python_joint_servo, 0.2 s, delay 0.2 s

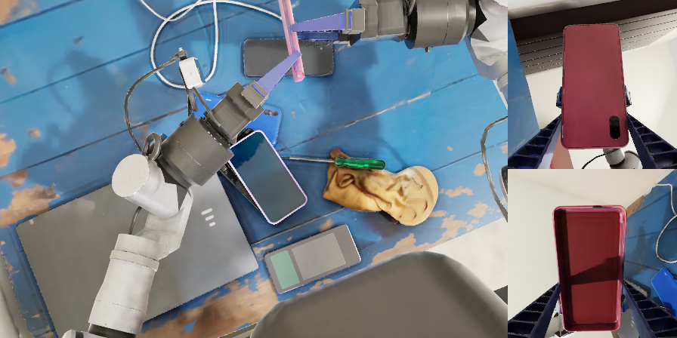R joints -32 -40 4 -59 -129 79 -111, 461 -160 249, 36 93 -3, 24 -13 -96, 81. L joints -31 14 -32 -71 142 39 130, 427 -141 238, 39 -90 20, -24 12 96, 81. Camera 180 19 997, 15 -6 -99, -38 -93 0
right.servo_j([-0.560, -0.700, 0.071, -1.036, -2.245, 1.376, -1.940])
right.gripper.move(0.081)
left.servo_j([-0.538, 0.236, -0.556, -1.238, 2.483, 0.676, 2.268])
left.gripper.move(0.081)

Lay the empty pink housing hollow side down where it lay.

right.servo_j([-0.562, -0.701, 0.071, -1.031, -2.245, 1.377, -1.941])
right.gripper.move(0.094)
left.servo_j([-0.538, 0.236, -0.555, -1.238, 2.483, 0.676, 2.267])
left.gripper.move(0.040)
